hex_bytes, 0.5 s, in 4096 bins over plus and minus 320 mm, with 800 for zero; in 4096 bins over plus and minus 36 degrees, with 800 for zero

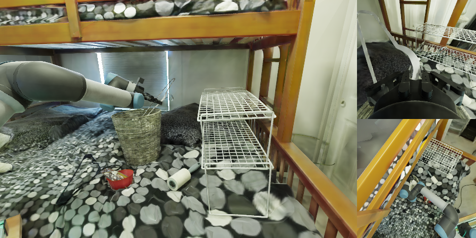R -116 234 1051, 85 48 23, 30 -8 -95, 22. Camera 541, 0 31 95, 100 2 0

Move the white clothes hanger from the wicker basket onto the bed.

8708097FB9C0634898FEE
